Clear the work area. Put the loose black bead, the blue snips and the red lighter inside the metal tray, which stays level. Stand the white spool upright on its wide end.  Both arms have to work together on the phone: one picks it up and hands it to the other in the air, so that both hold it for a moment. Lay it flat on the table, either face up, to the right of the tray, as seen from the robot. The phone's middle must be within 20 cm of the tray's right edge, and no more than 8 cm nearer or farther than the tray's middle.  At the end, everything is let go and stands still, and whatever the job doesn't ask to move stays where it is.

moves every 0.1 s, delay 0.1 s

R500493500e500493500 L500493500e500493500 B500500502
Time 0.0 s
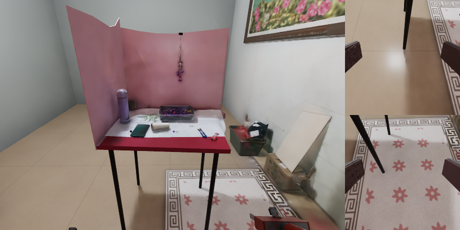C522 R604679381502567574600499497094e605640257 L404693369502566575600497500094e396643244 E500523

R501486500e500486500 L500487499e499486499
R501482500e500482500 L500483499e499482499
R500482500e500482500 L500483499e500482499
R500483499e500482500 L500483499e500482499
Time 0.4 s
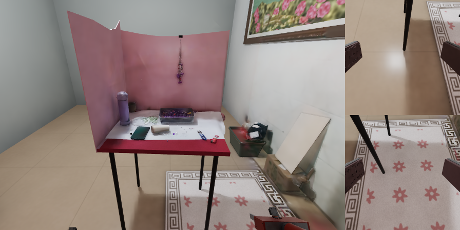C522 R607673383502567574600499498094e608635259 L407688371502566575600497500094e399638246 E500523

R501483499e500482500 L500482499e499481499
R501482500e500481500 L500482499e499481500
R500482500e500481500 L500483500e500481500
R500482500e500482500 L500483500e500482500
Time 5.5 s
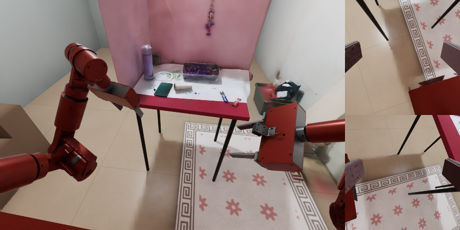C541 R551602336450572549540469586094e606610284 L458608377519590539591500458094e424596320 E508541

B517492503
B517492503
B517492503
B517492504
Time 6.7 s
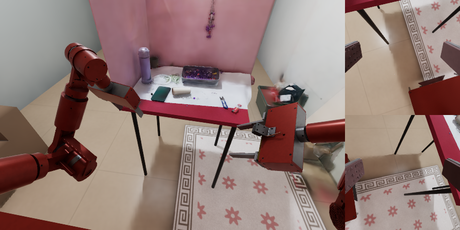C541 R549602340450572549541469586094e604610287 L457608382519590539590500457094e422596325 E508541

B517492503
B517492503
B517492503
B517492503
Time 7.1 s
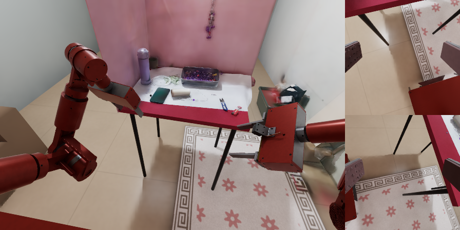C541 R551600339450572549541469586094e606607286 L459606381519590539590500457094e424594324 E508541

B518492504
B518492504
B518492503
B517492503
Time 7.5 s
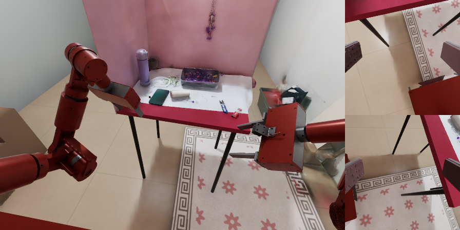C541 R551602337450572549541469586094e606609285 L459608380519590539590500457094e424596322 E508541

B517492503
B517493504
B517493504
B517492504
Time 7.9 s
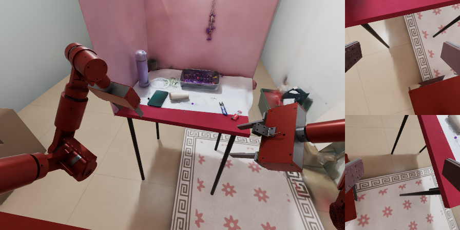C542 R550600335450572549541469586094e605608282 L458606377519590539590500457094e423594320 E508541

B517492503
B517492503
B517492503
B517492503
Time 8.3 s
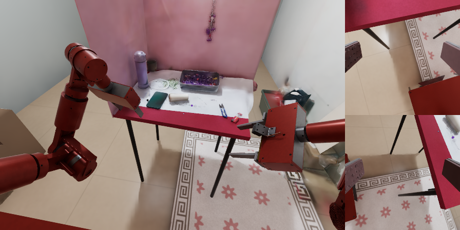C541 R550603337451572549541469586094e605610284 L458609379519590539590500457094e423597322 E508541

B517492504
B517492504
B518492504
B518492503
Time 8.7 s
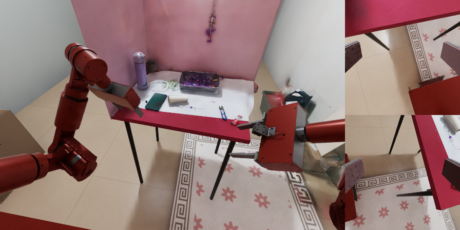C542 R551600336451572550542469585094e606607282 L460606379520590539590500456094e424594322 E508541

B518492503
B517492503
B517492503
B517492504
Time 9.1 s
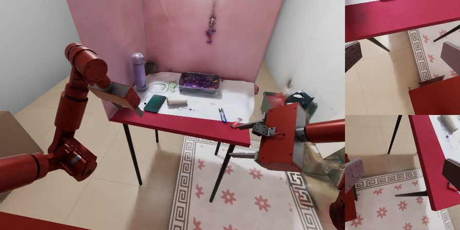C541 R551603334450572549541469586094e606610281 L459609376519590539590500457094e424597319 E508541

B517492504
B517492503
B517492503
B517492503
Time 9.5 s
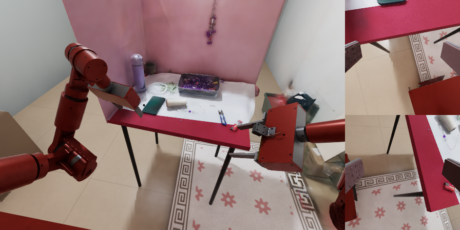C541 R550602337451572550542469586094e605609284 L458608380519590539590500456094e423596323 E508541

B517492504
B517492504
B517492503
B517492503
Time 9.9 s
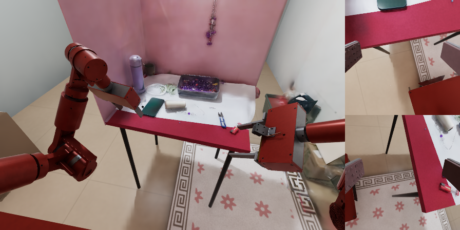C541 R553601336450572549540469586094e609609284 L460607377519590540591500458094e426595320 E508541

B517492503
B517492503
B517492504
B517492504
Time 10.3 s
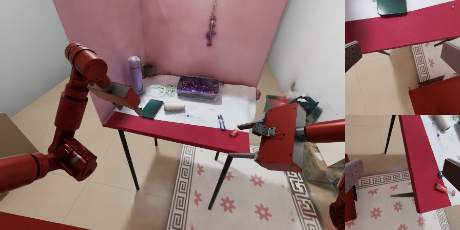C541 R554602337450572549541469586094e609610285 L461608380519590539590500457094e427596322 E508541

B518492503
B518492503
B518492503
B517492504
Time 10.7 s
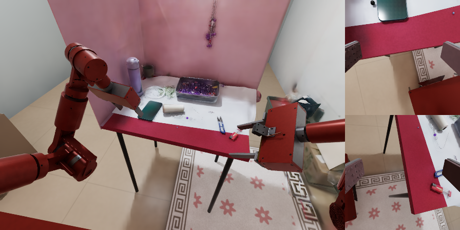C541 R551603333451572550541469586094e605610280 L459609376519590539590500456094e424597319 E508541

B517492504
B517492503
B517492503
B517492503
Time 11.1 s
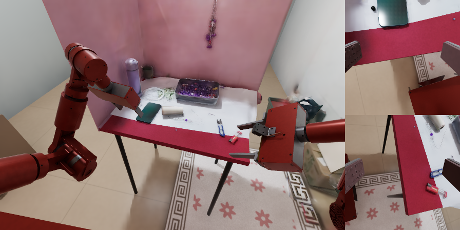C542 R549605335451572550542469585094e604612281 L458611378520590539590500456094e422599321 E508541

B517492503
B517493504
B517493504
B517492504
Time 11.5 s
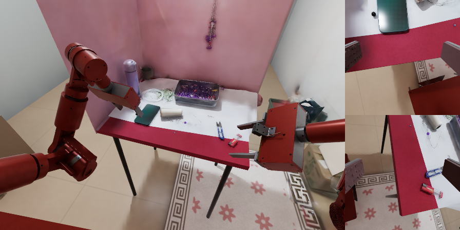C541 R550601338451572549541469586094e604609285 L457608380519590539590500457094e423595323 E508541

B517492503
B517492503
B517492503
B517492503
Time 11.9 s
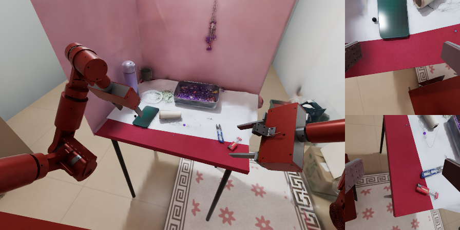C541 R551603337450572549541469586094e605611284 L458609379519590539590500457094e424597321 E508541

B517492504
B517492504
B518492503
B518492503
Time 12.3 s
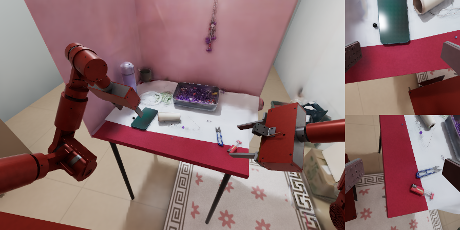C542 R549603337451572550542469586094e603611283 L457609380519590539590500456094e422597323 E508541

B517492503
B517492504
B517492504
B517492503
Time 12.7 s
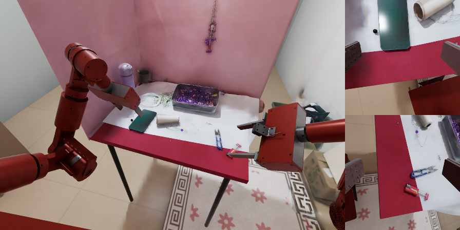C541 R553599336451572549541469586094e608607284 L461606379519590539590500456094e426593322 E508541

B517492503
B517492503
B517492503
B517492504
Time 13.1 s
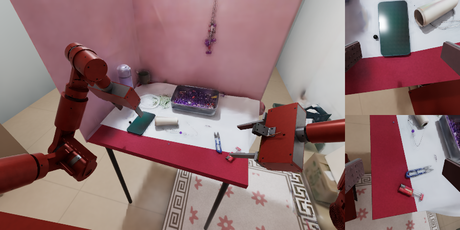C541 R551601336450572549540469586094e607608284 L459607378519590539590500457094e424595320 E508541

B517492504
B517492503
B517492503
B517492503
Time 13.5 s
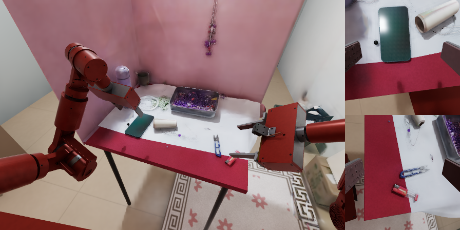C541 R553606335451572549541469586094e608614283 L461612378519590539590500456094e426600321 E508541

B517492504
B517492504
B518492504
B518492503
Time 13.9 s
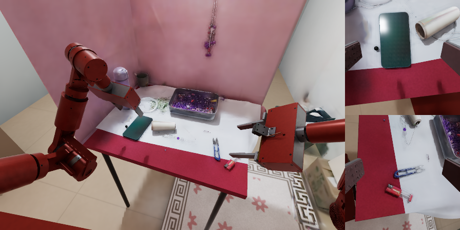C541 R550602333452572551543469585094e603609278 L459608378520590539589500454094e423596321 E508541

B518492503
B517492503
B517492503
B517492503
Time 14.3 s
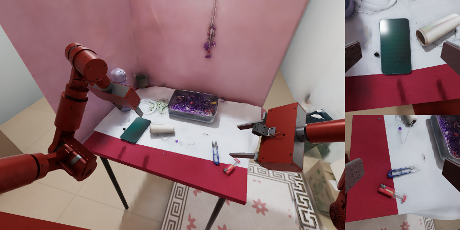C540 R551601336451572550542469585094e606608283 L460607380520590539590500456094e424595323 E508541

B517492503
B517492504
B517492504
B517492504
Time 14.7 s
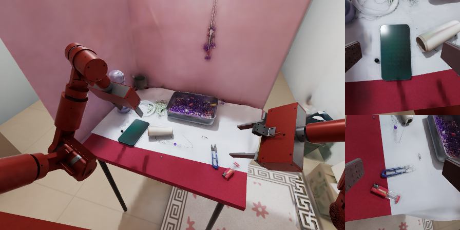C541 R550602336451572549541469586094e604609283 L458608379519590539590500456094e423596322 E508541

B517492503
B513494502
B508496501
hold
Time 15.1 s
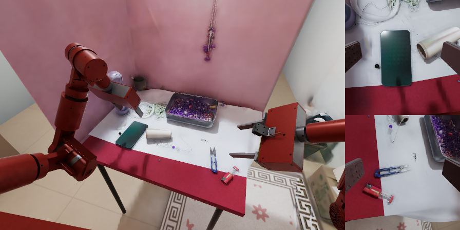C541 R553604340450572549540469586094e609612287 L461610382519590539590500457094e426599324 E508541

hold
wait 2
L495514498500499501500
L490528495500498501500
L486543493499498500500
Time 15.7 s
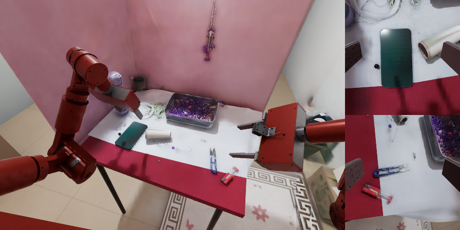C541 R551603336450572549541469586094e606610284 L458611378518590539590500457094e423598320 E508541

L484552492499498500500
L490547496
L497538501e484520484
L500526504e488511491
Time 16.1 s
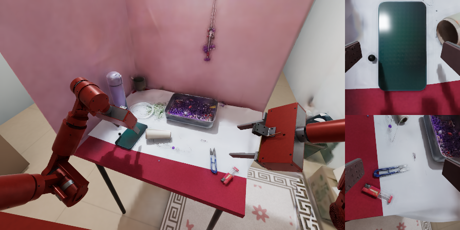C541 R551603336450572549541469586094e606610284 L453630375517591539592500460094e417613311 E508541

L500519503
L501509501
L500502500
hold
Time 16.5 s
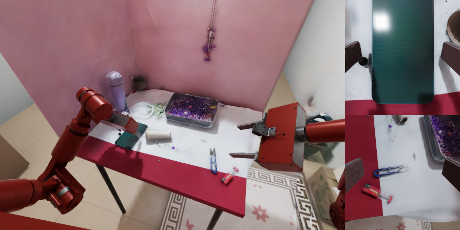C541 R551603336450572549541469586094e606610284 L453638376517591539592500460094e413616308 E508541

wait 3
L502505502501499500500
L504509504
L503511503
L501510502
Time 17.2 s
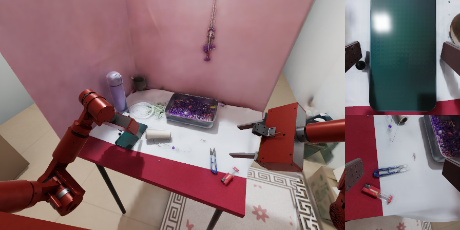C541 R551603336450572549541469586094e606610284 L453640378517590540592501460094e413617308 E508541

L500505501500499499460
L500501500500499499460
L500499500500500500460
L500499500500500500460
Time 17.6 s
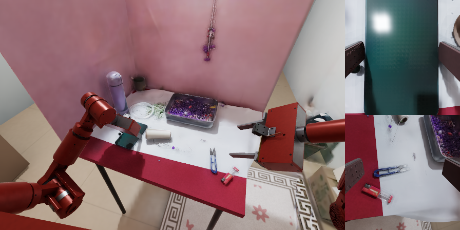C541 R551603336450572549541469586094e606610284 L454643378517590540592500461085e413618306 E508541

L500499500500500500460
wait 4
R483502502499499500500 L500486499
R465504503498499500500 L499473499
R447506503496499500500 L505455497500505501490
